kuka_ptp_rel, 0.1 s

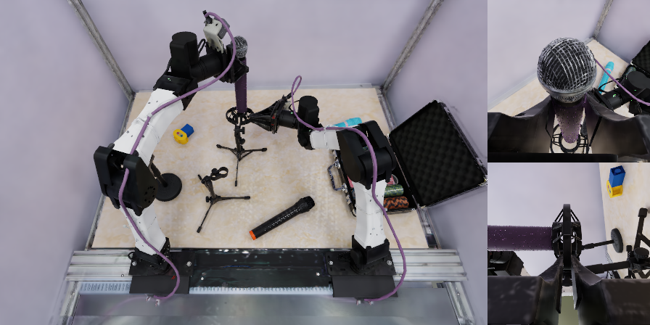R joints 19 126 74 47 -51 100, 453 12 174, 34 94 -5, -25 4 -97, 9. L joints -18 109 105 -8 30 -4, 511 49 346, 65 -74 -18, -72 -67 18, 41. Camera -109 18 862, 49 3 -87, 0 -100 -4

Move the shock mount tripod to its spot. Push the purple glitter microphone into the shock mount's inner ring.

R: GRIP(0.0)
L: PTP_REL {A1 0.05, A2 -0.01, A3 -0.56, A4 0.69, A5 0.33, A6 0.04}
L: GRIP(29.6)
